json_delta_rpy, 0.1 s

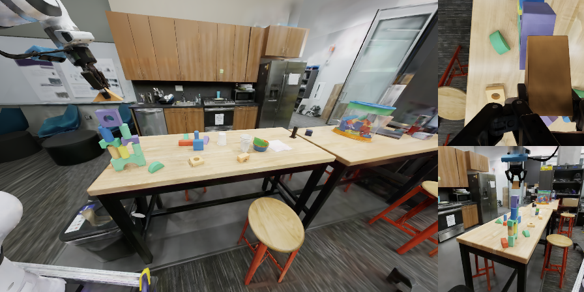R 511 3 400, 11 -21 -97, 90 43 1, 38. Camera -51 -500 483, 87 2 -49, 3 -100 2

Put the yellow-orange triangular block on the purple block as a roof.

{"arm": {"position": {"x": -2.1, "y": 4.0, "z": -4.9}, "grip": 0.00}}
